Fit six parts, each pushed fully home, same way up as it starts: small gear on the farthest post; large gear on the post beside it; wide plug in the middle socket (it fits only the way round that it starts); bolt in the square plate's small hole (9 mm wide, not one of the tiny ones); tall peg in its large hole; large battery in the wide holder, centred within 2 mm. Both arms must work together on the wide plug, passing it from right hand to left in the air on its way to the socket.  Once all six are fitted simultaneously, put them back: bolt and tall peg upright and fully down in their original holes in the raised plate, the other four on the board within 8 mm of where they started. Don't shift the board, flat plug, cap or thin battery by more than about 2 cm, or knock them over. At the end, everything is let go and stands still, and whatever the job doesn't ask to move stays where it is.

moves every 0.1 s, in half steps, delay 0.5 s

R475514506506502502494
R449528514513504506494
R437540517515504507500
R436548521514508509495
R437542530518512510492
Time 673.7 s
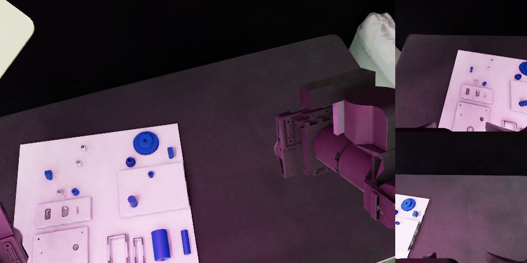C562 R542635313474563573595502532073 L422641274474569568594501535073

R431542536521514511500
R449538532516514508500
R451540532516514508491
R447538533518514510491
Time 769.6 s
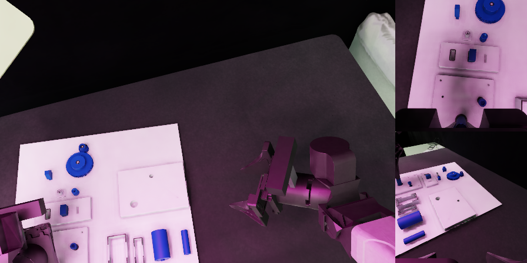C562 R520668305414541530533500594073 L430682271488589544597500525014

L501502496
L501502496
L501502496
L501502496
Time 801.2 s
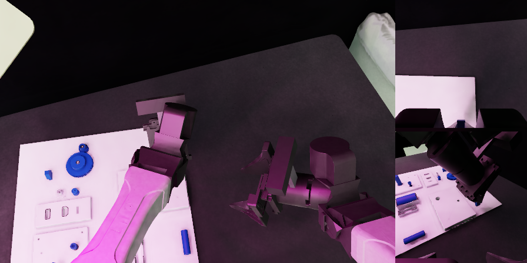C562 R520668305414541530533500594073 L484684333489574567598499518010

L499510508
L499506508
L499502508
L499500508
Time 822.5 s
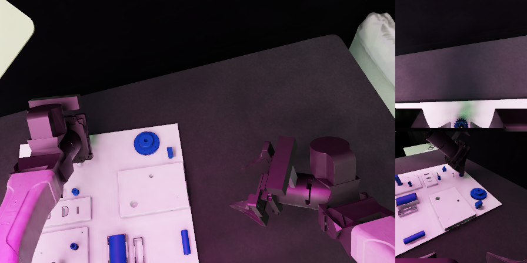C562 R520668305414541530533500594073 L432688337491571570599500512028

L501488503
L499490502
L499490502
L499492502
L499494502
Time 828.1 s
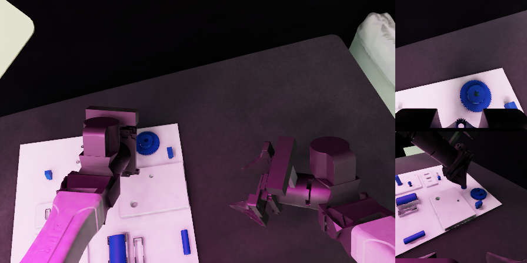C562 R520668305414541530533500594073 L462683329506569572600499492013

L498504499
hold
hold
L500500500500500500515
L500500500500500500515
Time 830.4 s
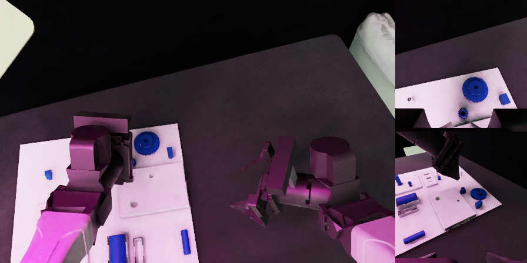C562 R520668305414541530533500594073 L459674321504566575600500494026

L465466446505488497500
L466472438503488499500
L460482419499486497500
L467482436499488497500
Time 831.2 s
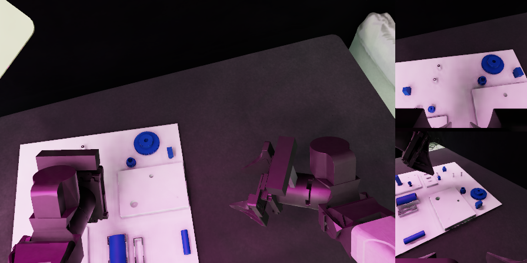C562 R520668305414541530533500594073 L448672302496567574600501504026

L480506445492494497500
L490520454489496496500
L491530453487496496500
L488528454487496496500
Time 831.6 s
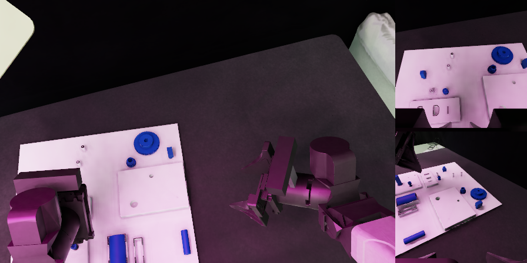C562 R520668305414541530533500594073 L442671292492568573599501510026

L494522466489498496500
L499516478492500497500
L503514486492502497500
L504518487492502497500
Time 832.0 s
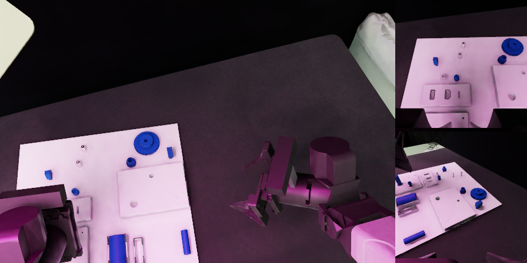C562 R520668305414541530533500594073 L438673285489571570599501515026

L504524487491502497500
L504524487491502497500
L504520487491502495500
L504514489495502496500
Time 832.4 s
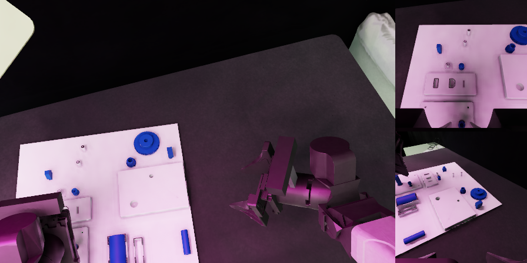C562 R520668305414541530533500594073 L437676281488575566599501517026

L504506489
L503502491
L503502491
L503502491
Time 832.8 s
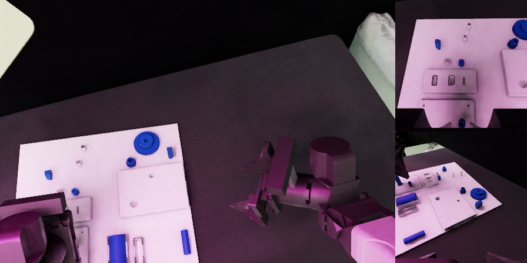C562 R520668305414541530533500594073 L437679281488577563599502516026

L501502490
L500500494
L501496496
L502494501
L502492501
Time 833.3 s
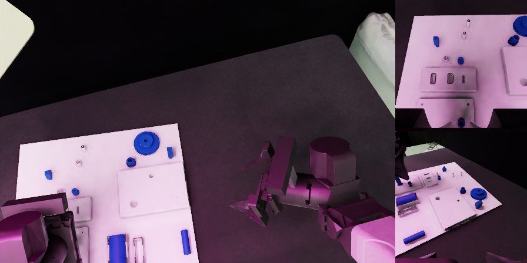C562 R520668305414541530533500594073 L437680280489578562599501516026

L499492502
L499496502
hold
hold
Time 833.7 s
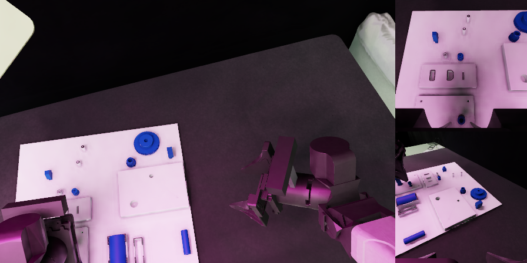C562 R520668305414541530533500594073 L437682279490579561599500516026

hold
L501512503498500499500
L501520504496500499500
L500528506494500498500
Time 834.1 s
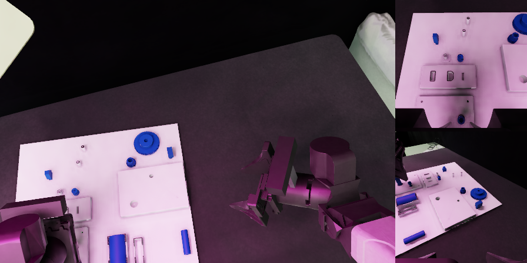C562 R520668305414541530533500594073 L437681279490578561599500516026

L500528506
L499526508
L501522511498498499500
L500524513
L499528510496498499500
L499526510
L499520508
L499512510
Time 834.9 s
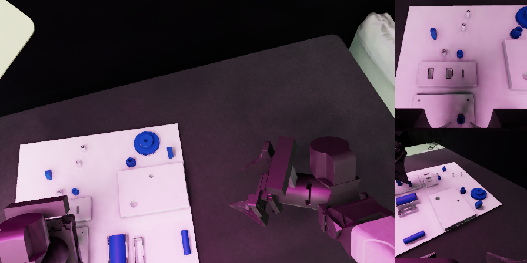C562 R520668305414541530533500594073 L437683279491580559599500515026

L499508510
L499510508
L499510508
L499510508
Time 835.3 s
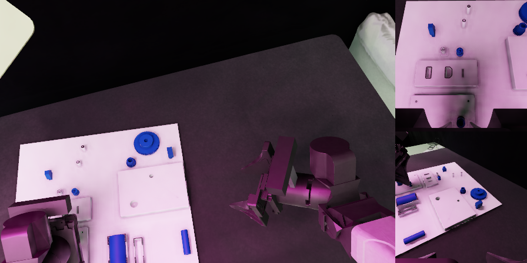C562 R520668305414541530533500594073 L437686279491581557599500515026

L500508506
L501504504
hold
hold
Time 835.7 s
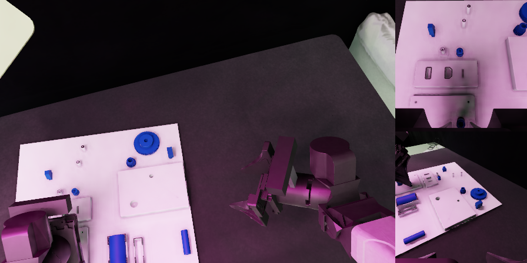C562 R520668305414541530533500594073 L437687279491581558599500515026

hold
hold
hold
L500500500500500500474
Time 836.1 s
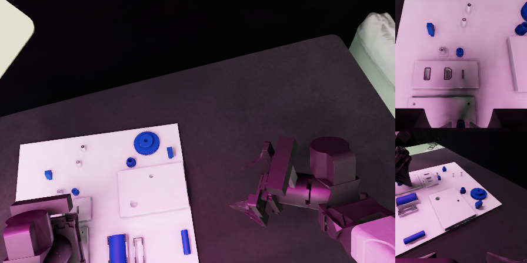C562 R520668305414541530533500594073 L437688280491581558599500516026

L500500500500502500474
L500500500500502500487
L501500498500500500491
L501500498500502500491
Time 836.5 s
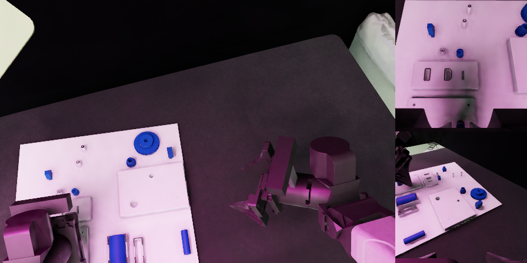C562 R520668305414541530533500594073 L437688280491581558599500516026

L500500500500500500491
L499488502504500501491
L500474506508500503491
L499458510514500503491
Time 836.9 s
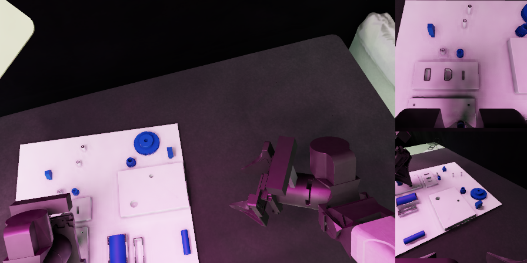C562 R520668305414541530533500594073 L437688280491581558599500516010

L498444512518500504491
L496432513522500503491
L497430516524500504491
L507426523522502503491
L521424532520506504491
L539440549509510503491
L554448565503514503491
L559464570495514503491
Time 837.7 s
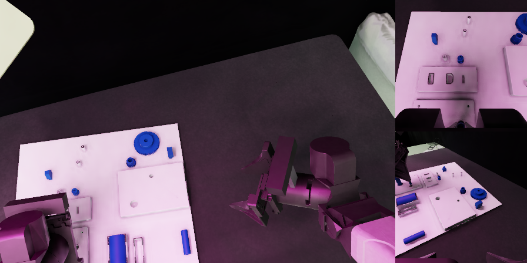C562 R520668305414541530533500594073 L437682281490577563599500516010

L557488561487512502491
L557502551480510502491
L556502548478510501491
L557498551480512502491
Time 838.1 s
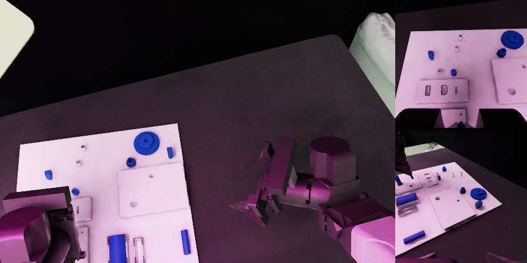C562 R520668305414541530533500594073 L441674287492572569599500511010

L557494551480512502491
L557496549480514502491
L558498547478514501491
L559502543478514501491
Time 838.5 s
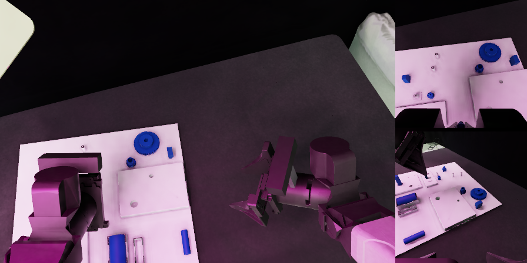C562 R520668305414541530533500594073 L452672299499575566600501501010

L559502539478514503491
L540502518480512502491
L530518506480510502491
L520530496478508503491
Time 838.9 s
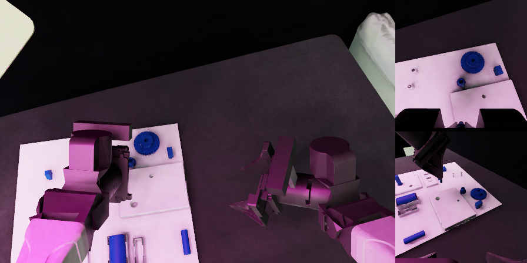C562 R520668305414541530533500594073 L462672310503579561600501493010

L518536502478508503491
L516534503480508502491
L510528495484506503491
L508518490489504503491
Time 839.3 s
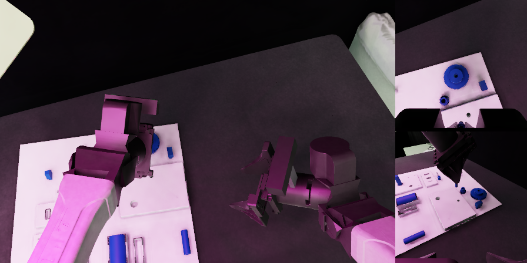C562 R520668305414541530533500594073 L471672319507583555599501486010

L506512489491504501491
L504512495493504502491
L503514497494504500491
L503516499494502500491
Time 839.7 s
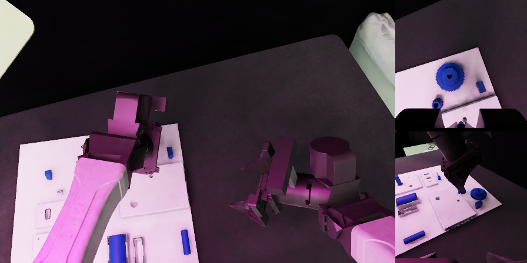C562 R520668305414541530533500594073 L473677321507587548599501485010

L503512499
L503504499
hold
L502496501
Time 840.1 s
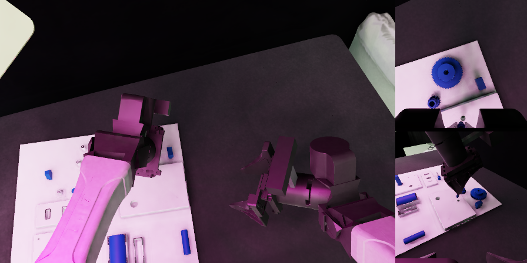C562 R520668305414541530533500594073 L473681320507590543599501484010

L502496501
L502496501
L502496501
L502496501
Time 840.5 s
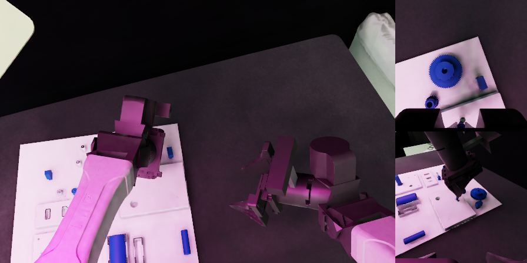C562 R520668305414541530533500594073 L474684319507591541599500483010

hold
hold
hold
hold
hold
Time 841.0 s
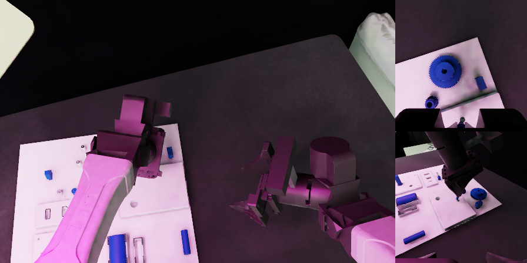C562 R520668305414541530533500594073 L474683320507591541599500483010

hold
hold
L501500503
L503502505501502498491
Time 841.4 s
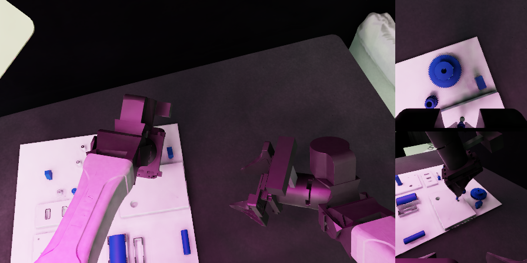C562 R520668305414541530533500594073 L474683319507591541599500483010

L503502505
L503502503
hold
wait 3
L497504501
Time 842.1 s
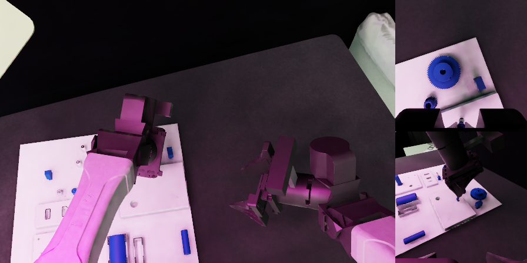C562 R520668305414541530533500594073 L474683320508591541598500482010

L497508501497500501491
L497512501
L498514499
L497512497
L497508497
L496508499
L497508497
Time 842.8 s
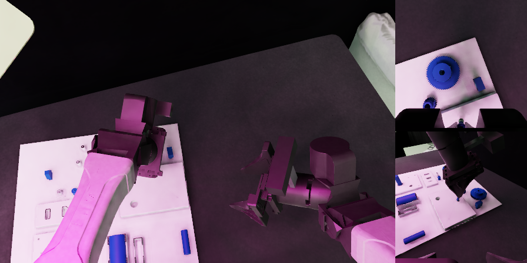C562 R520668305414541530533500594073 L474684320508591541598499482010

L497508497
L499508497
L497508497
L496508499
L498508499
L499508497
L499506497
L497506497
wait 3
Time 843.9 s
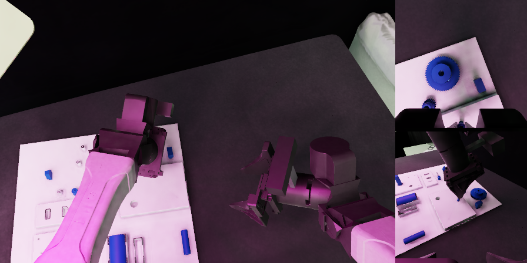C562 R520668305414541530533500594073 L474685320508591540598499482010

hold
L499502497511498499491
L498502499523498495491
L498506499529498495491
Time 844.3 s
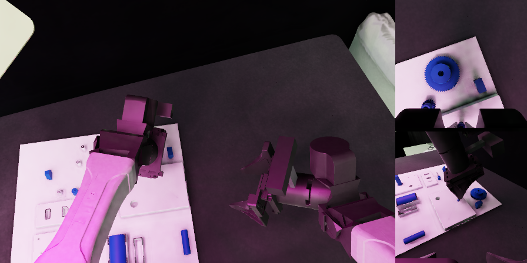C562 R520668305414541530533500594073 L474685320508591540598499482010

L498508499529498495491
L500508500523498495491
L499502502520498496491
L501502503511498497491
L501502503507498498491
hold
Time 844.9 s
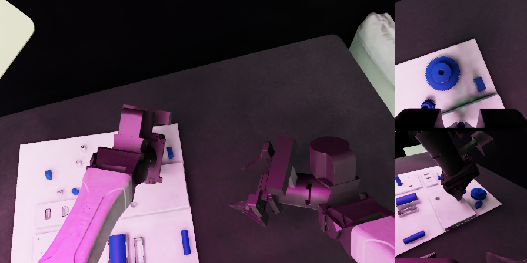C562 R520668305414541530533500594073 L474687319510586550598499481010

hold
hold
hold
hold
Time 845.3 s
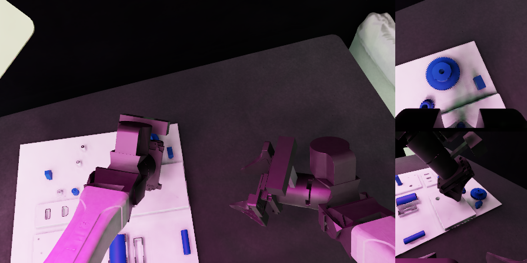C562 R520668305414541530533500594073 L474688319511581557598499481010

L500502500500500500515
L500500500500500500515
L500500500500500500514
hold
L503476505504500499500
L501456509509500499500
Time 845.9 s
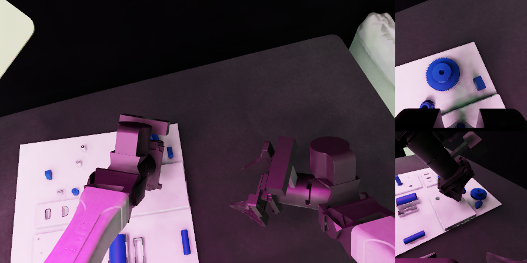C562 R520668305414541530533500594073 L474688319511581558598499481010

L503438509513500498500
L503422511518500497500
L502412513520500496500
L502408513520500496500
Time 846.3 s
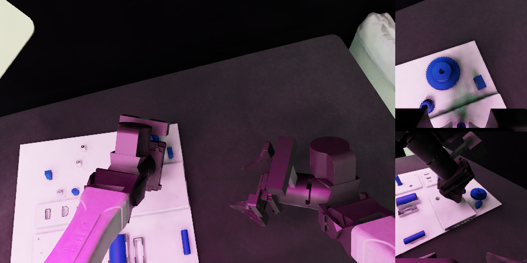C562 R520668305414541530533500594073 L474688319511581557598500482024

L487406494520496496500
L472404476520492496500
L456420454518486497500
L443430449518482497500
L433446448515478499500
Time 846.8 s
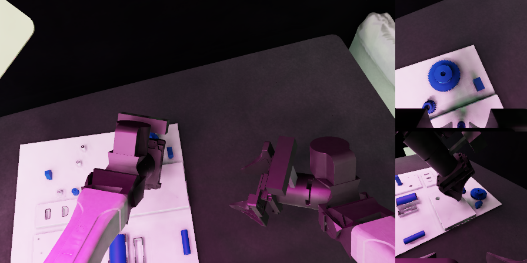C562 R520668305414541530533500594073 L474685319511580559598500481024

L446456467513482498500
L449458468513482498500
L451458465513482498500
L441458449513478498500
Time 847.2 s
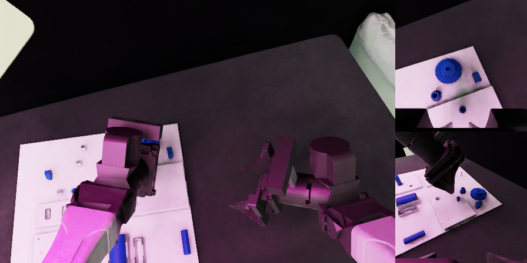C562 R520668305414541530533500594073 L473678314512577563598500482024

L451456465513482500500
L448456466515482501500
L448460461513482500500
L441466444511480499500
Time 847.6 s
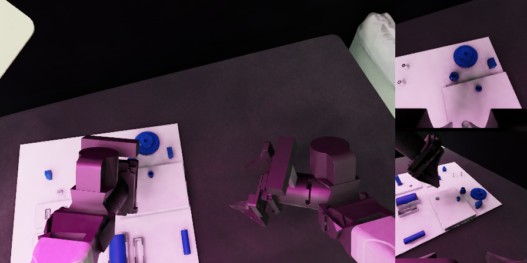C562 R520668305414541530533500594073 L463676304505577564600500491024

L449466458511482499500
L451466458511482499505
L448470453508482501505
L440474440508480501500
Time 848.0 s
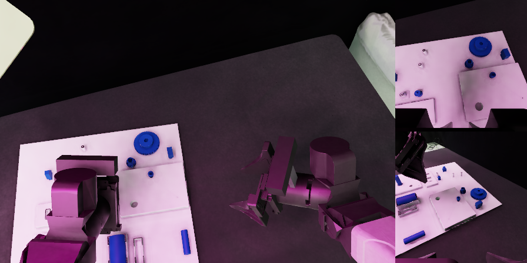C562 R520668305414541530533500594073 L456674297501576565600501498024

L453474452506484500500
L453476451506484500500
L459478453504486499500
L457484446503486499500
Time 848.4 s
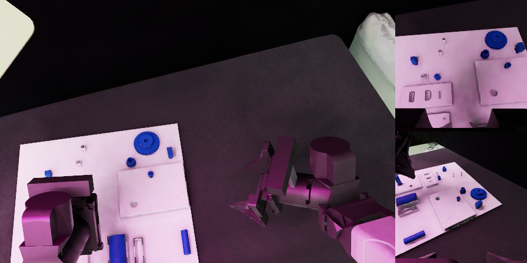C562 R520668305414541530533500594073 L447673287494575566600500508027

L463482452502490501500
L473484461504494501500
L484494472500498500500
L490502480496500499500
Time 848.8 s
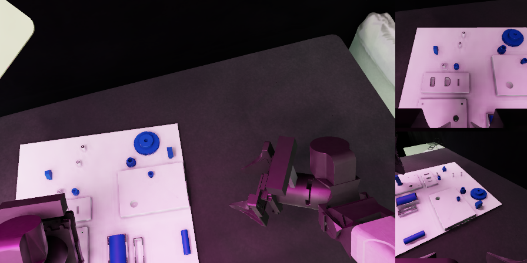C562 R520668305414541530533500594073 L439672279488574566598500517028

L494504485494500498500
L496508488
L497512489492500497500
L496514488492500497500
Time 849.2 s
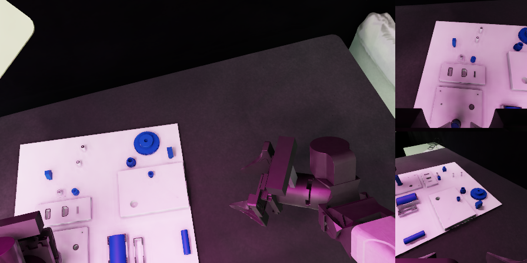C562 R520668305414541530533500594073 L433672272483574565597501525028

L495512490492500497500
L497504491
L498500493
L499496496
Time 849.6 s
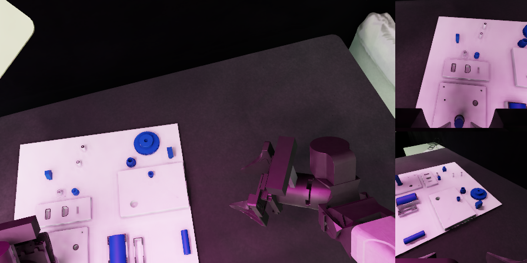C562 R520668305414541530533500594073 L431673270482575563597501526028

L499496496
L499496496
L499496496
L499494496
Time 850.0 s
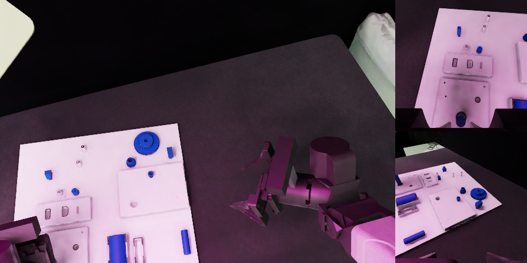C562 R520668305414541530533500594073 L431676269483578561596501526028

L501494498
L500494500
L499492502
L499492502
L499492502
L499492504
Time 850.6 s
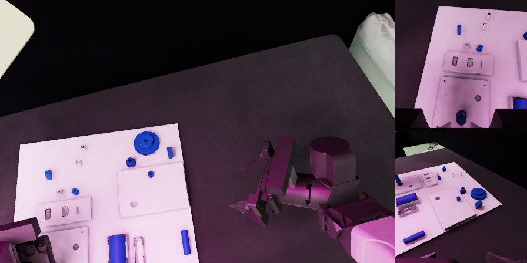C562 R520668305414541530533500594073 L431676268483578560597501526028

L499494504
L499496502
L499496502
hold
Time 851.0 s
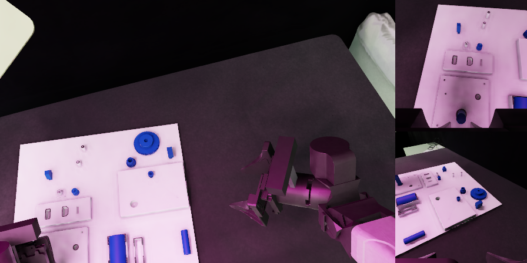C562 R520668305414541530533500594073 L431676268484579560597501526028

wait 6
L498510506498500499500
L499522508496500499500
L499520508
L499526510494500498500
L498526512
L497528514496500499500
L498520512
